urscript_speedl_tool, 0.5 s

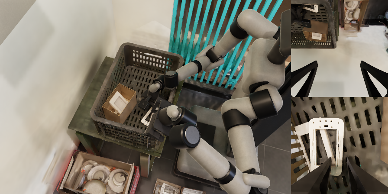R 31 1135 592, -11 93 -34, -84 9 54, 33. L 20 778 354, -52 84 18, -30 1 -95, 89. Camera 1702, 0 86 51, 100 0 0

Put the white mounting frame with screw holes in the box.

speedl(in_tool([0.003, 0.000, -0.009, -0.01, 0.00, 0.00]), a=5) # right
rq_move(255) # right
speedl(in_tool([0.000, 0.000, 0.000, 0.00, 0.00, 0.00]), a=5) # left
rq_move(2) # left
